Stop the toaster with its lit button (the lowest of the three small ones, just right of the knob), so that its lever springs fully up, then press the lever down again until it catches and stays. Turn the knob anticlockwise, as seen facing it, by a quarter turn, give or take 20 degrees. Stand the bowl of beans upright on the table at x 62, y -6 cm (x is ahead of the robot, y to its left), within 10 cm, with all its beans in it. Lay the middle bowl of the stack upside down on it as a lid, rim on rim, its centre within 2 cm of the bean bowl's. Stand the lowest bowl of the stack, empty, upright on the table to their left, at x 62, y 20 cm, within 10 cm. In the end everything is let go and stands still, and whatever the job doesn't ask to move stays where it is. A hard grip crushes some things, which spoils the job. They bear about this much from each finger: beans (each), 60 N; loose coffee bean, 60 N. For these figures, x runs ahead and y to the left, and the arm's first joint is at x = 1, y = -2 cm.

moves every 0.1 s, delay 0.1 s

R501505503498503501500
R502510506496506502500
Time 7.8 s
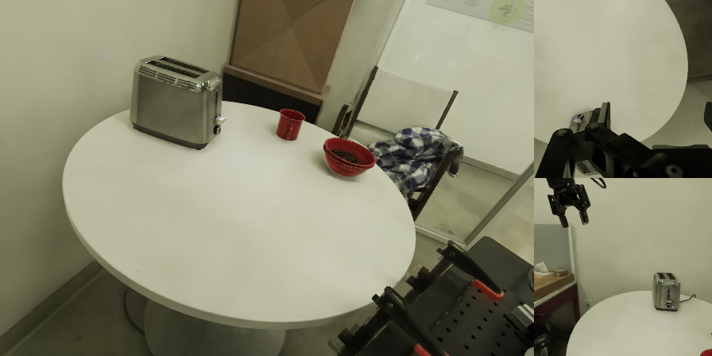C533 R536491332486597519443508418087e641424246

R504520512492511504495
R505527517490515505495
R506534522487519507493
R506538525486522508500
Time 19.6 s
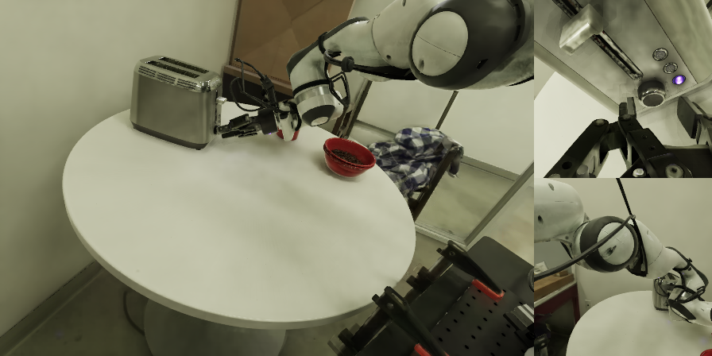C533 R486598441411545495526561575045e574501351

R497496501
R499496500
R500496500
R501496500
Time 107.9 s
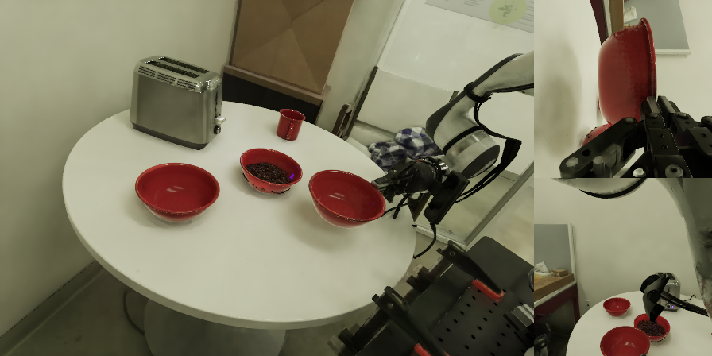C533 R578579379413503451497400499006e631473354

hold
R499502500
R500503500
R500503501
R500503501
R500503501
R500503501
R500503501
R500503501
R500503501
R500503501
R500503501
R500503501
R500503501
R500502501
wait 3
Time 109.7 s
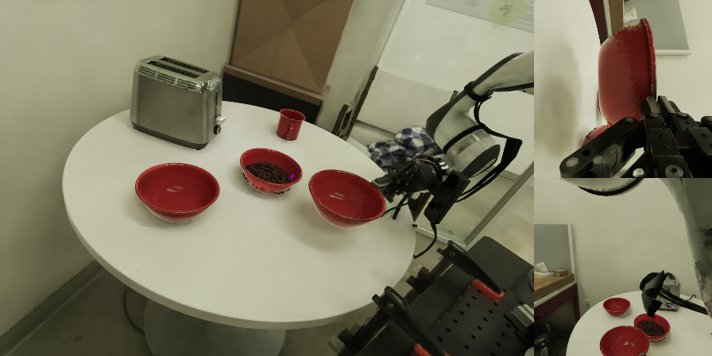C533 R578579379413503451497400499006e631472354

hold
R500500500488501493495
R500500500476501486495
R500500500458502477495
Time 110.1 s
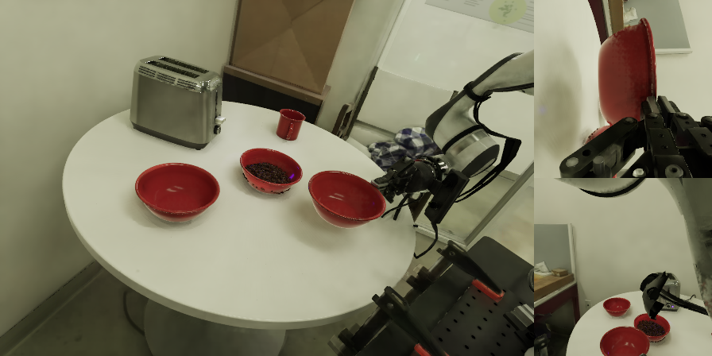C533 R578579379413504451493400504006e631473354

R499498501445503470495
R498496502437504466495
R498495502433504464495
R499494502431505464495
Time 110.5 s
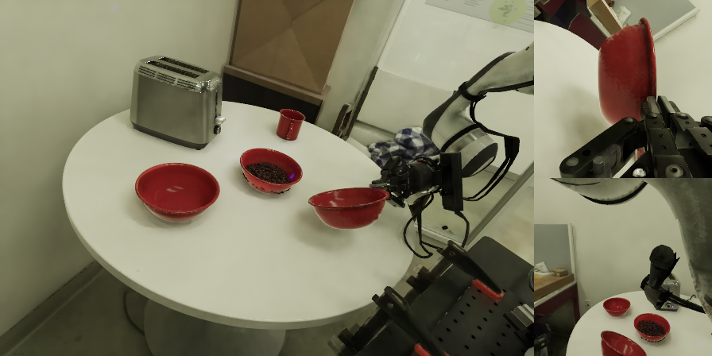C533 R578580378413505450465423553006e627473355

R500494502430505463495
R500495502430505463495
R500495502430505463495
R500496502429505463495
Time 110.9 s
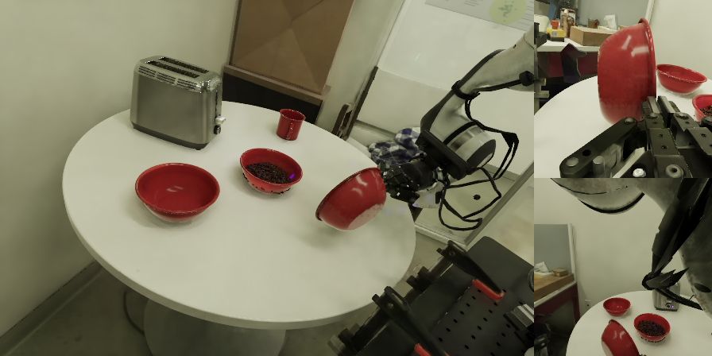C533 R578580378414505450450503587006e620473357

R500496502429505463495
R500496502435505466495
R500497502441505469495
R492494510456506478495
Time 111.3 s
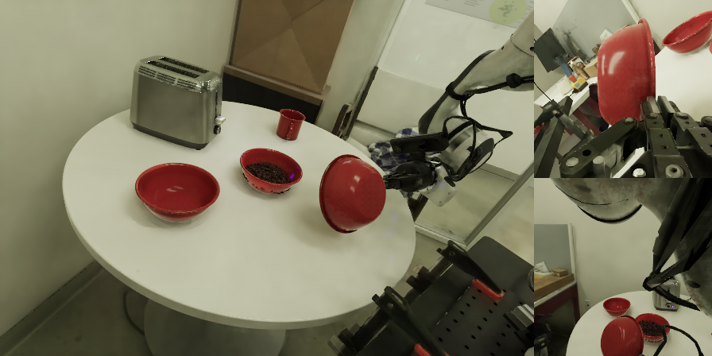C533 R578579378413505450465565567006e616474357

R484491517469508486495
R475489526477510490495
R469489530480512492495
R474490527485510494495
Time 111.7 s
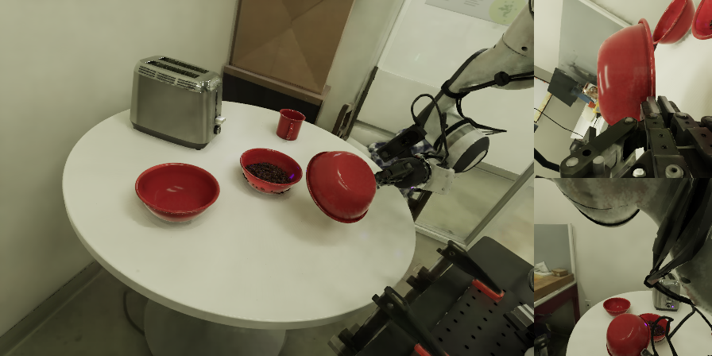C533 R572578383411504455482589543006e613475358

R472492528486511493495
R470494531485512492495
R473494529487511493495
R470495530487511493495
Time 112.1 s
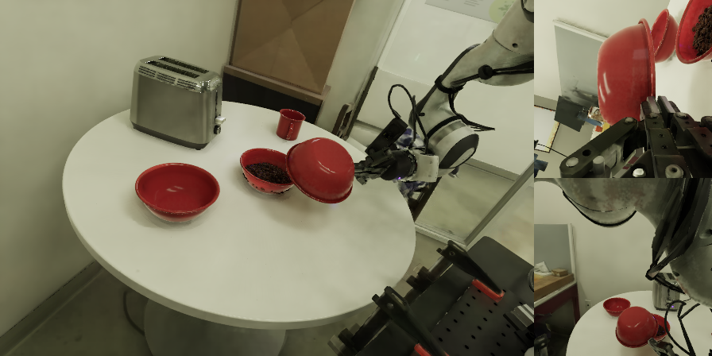C533 R562578392407505463493596528006e609475358

R469496532486511493495
R470496531487511494495
R473497529488510494495
R477498525490510495495
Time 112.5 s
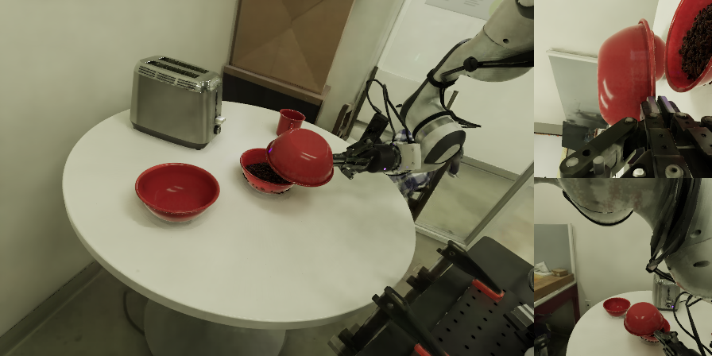C533 R554579398405507469501598517006e606475358

R482498523492509496495
R485497520493508497495
R489497516494507498495
R491497515495506498495
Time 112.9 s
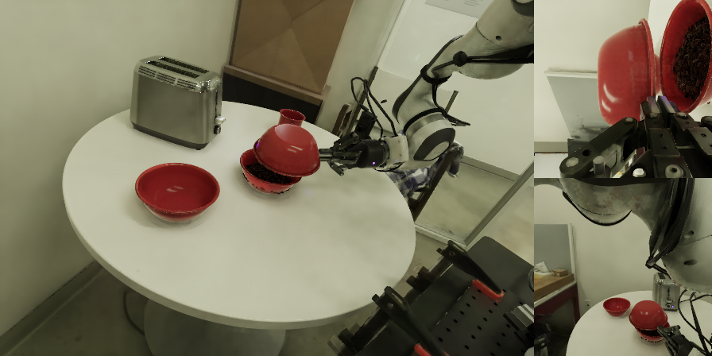C533 R548580404404509473506599509006e604475358

R493497513496506498495
R493498513497505498495
R493498513497505499495
R492498513497505499495
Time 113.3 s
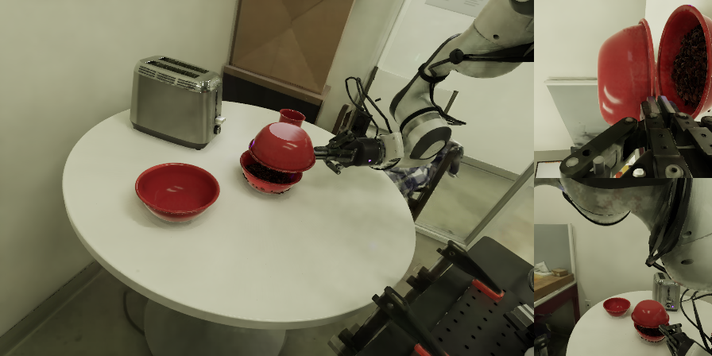C533 R546580406404510475509599505006e603475358

R493498512497505499495
R495498510498504499495
R497498508499504500495
R499497507500504500495
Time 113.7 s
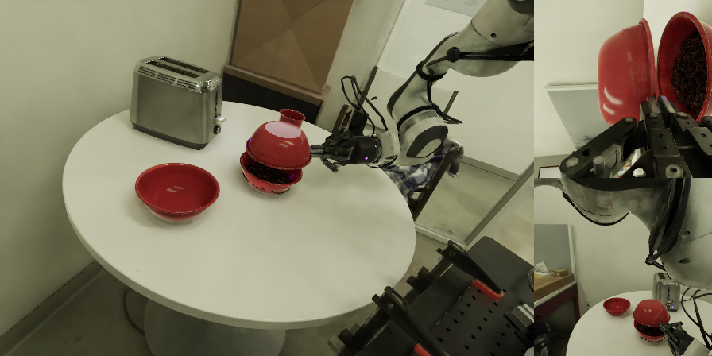C533 R544580407403511476510599503006e602475358

R500497506500504500495
R500497506500504500495
R500497506500504501495
R500497504499503501495
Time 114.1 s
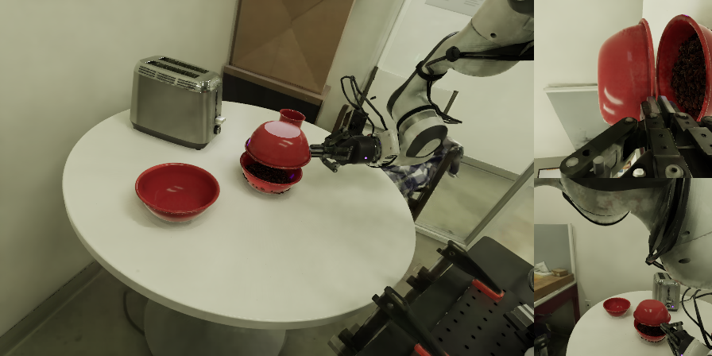C533 R544580408403511478511599503006e602475358

R500497502
R501497500
R501498499
R502498499
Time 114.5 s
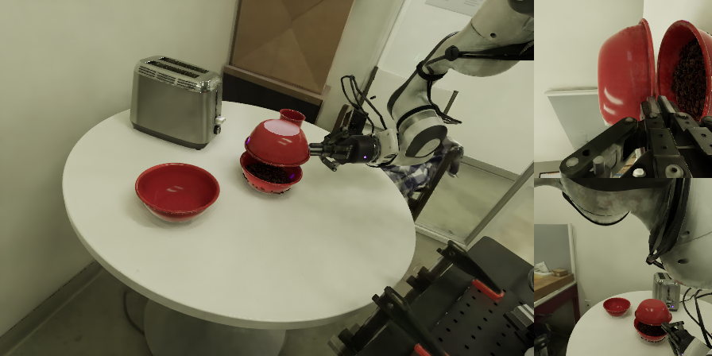C533 R544580409403511479510599502006e602475358

R502498499
R501498500
R500498500
R500498499
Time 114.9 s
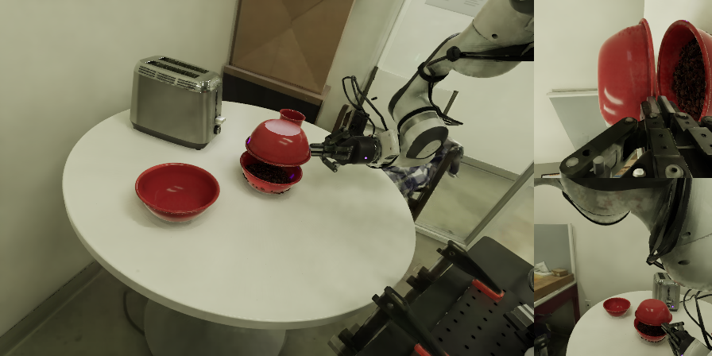C533 R544580409403510480510600501006e603475358

R499503499
R500509499
R500516499
R500520499
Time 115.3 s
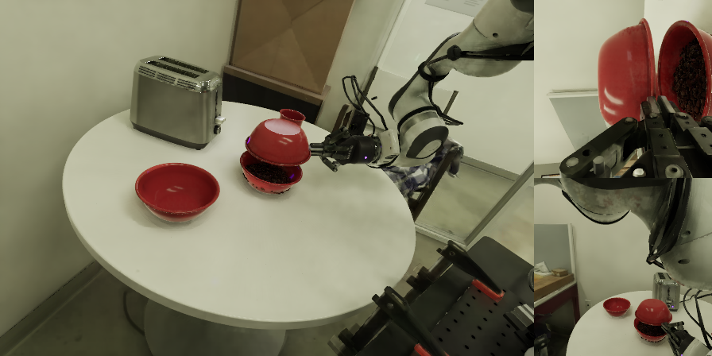C533 R544580409403510480510599501006e603474358

R500522499
R500522499
R501521501
R501520503
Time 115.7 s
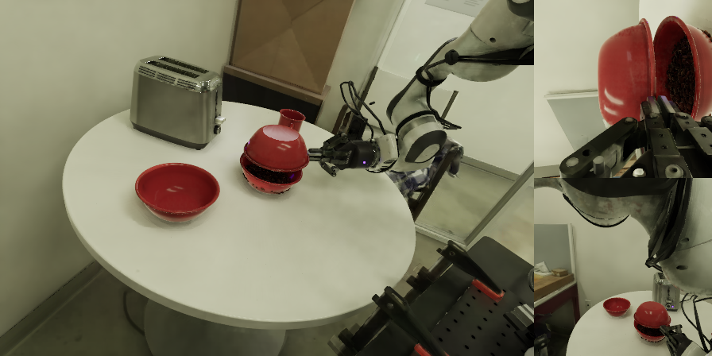C533 R544584408403511480511599500006e603476358

R500518505503499501495
R500518505503499501495
R500518505503499501495
R500516505503498501495
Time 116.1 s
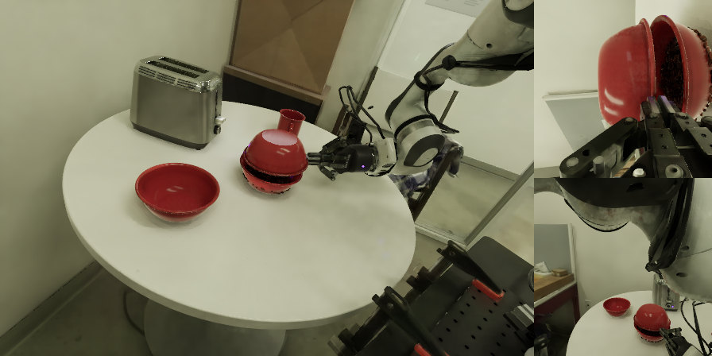C533 R544586408403511481512599499006e603478358

R500514504503498502495
R500512504503498502495
R500510504503498502495
R500509503503498502495
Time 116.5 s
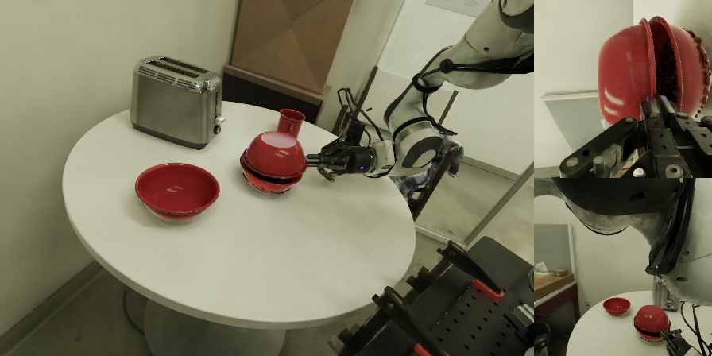C533 R544588408403511481512599499006e603480359

R500509503503498502495
R500508502503499501495
R500505501
hold
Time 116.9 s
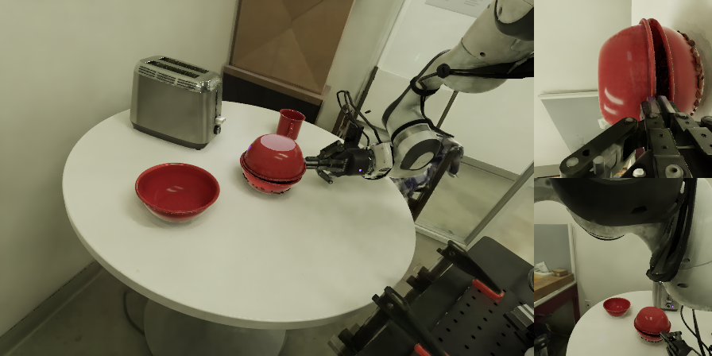C533 R544590409403511480511599501006e603482359

hold
hold
R501499500500500500529
R501499499499500500529
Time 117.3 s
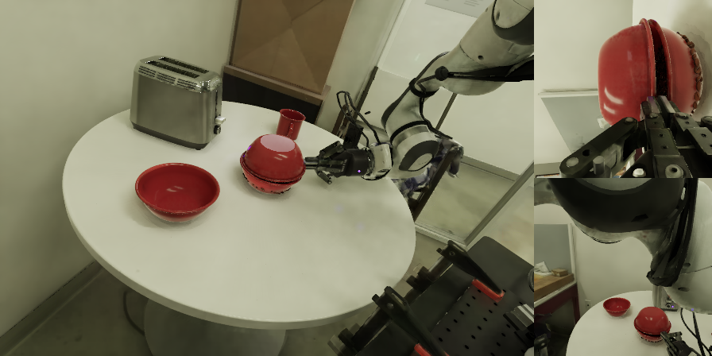C533 R544590409403511480510599502007e604483359

R501499499499500500526
R501500499499500500517
R500501499499500499508
hold
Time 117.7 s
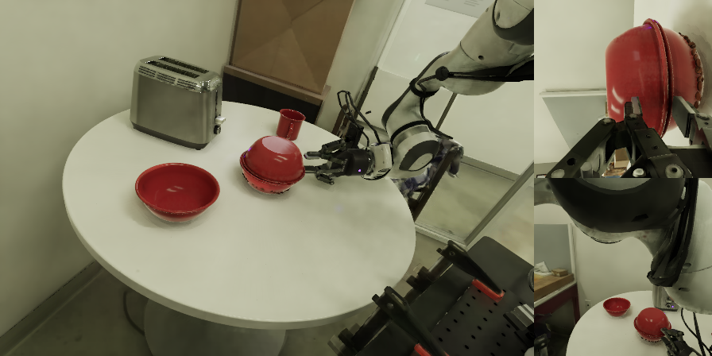C533 R544590409403510480510599502035e604483359

hold
hold
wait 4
R511497501
R523493504500500498500
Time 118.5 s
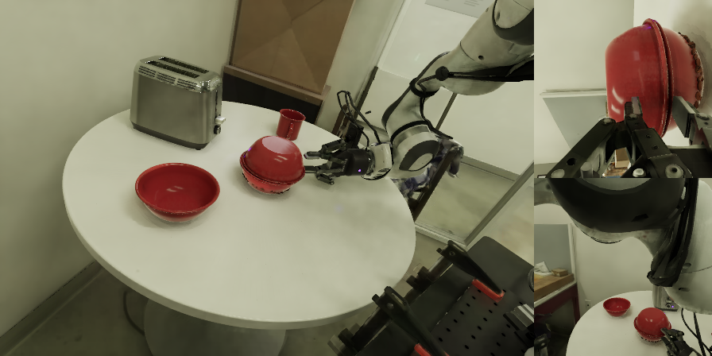C533 R544590409403510480510599502035e604483359

R531478505502499494523
R535462506502499491523
R533449506503499488539
R529441503503499486529
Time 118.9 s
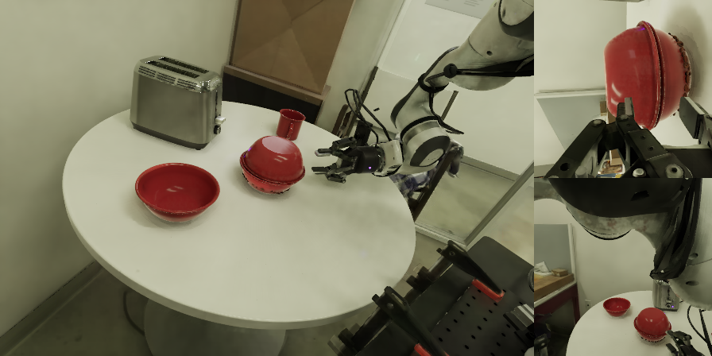C533 R552587412403516480515599503053e605479358

R522447499503500486530
R515458495502500487521
R506474491501500491512
R502488489501500494500
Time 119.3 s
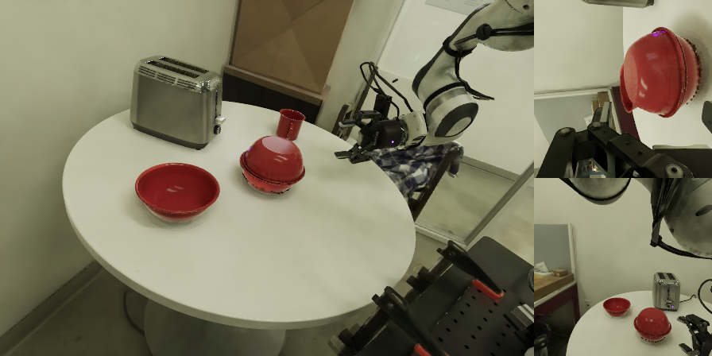C533 R560572415406526481526596506086e605464355

R500498490500500496500
R500502491500500497500
R500502493
R500500495501499497500
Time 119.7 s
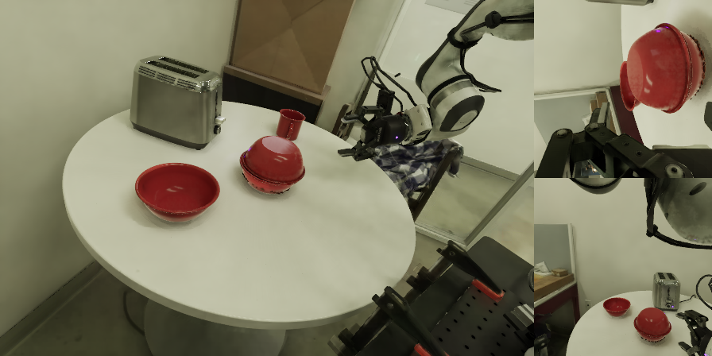C533 R560571413406528481528596505087e604460353

R500498497502499498500
R500496498
R500497499
R501498499
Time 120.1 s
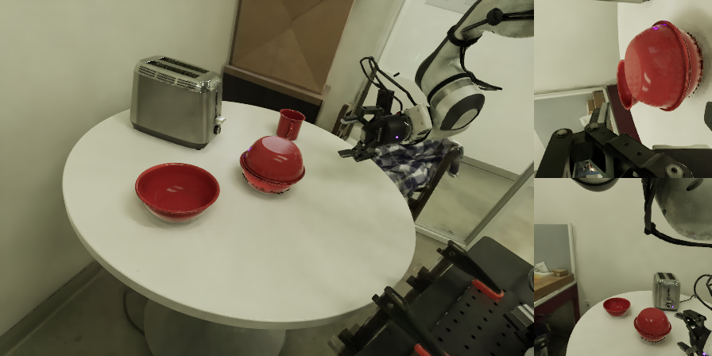C533 R560571413407530481530595505087e604459353

hold
R501502499
R500502500
hold
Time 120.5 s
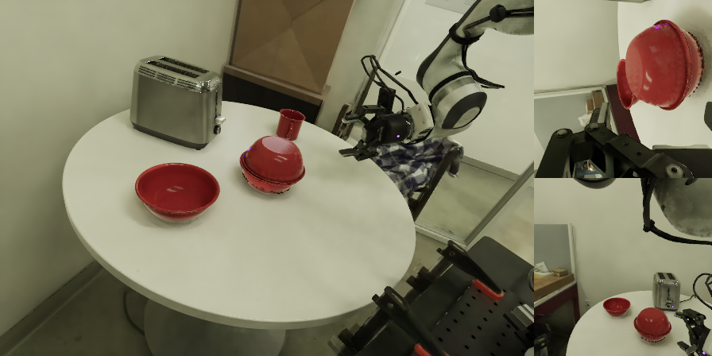C533 R560570412407531481530595506087e604458352

hold
hold
hold
hold
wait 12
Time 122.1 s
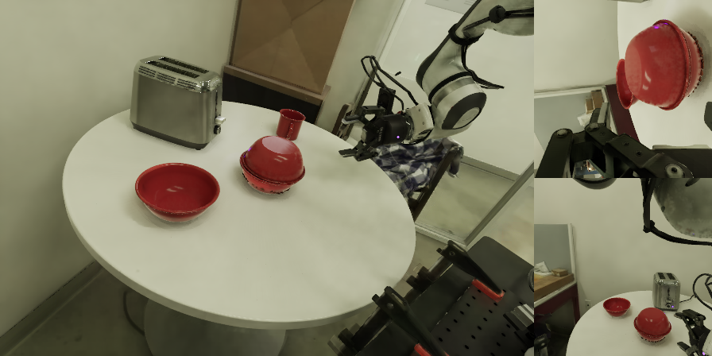C533 R560571412407531481530595507087e604458352

hold
hold
hold
hold
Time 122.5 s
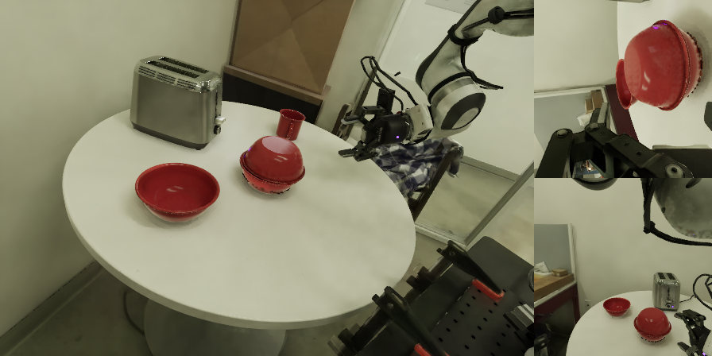C533 R560571412407531480530595507087e604458352

hold
hold
hold
hold
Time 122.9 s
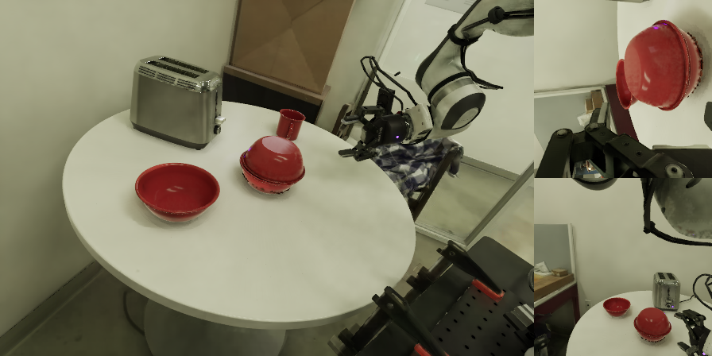C533 R560571412407531480530595507087e604458352

done
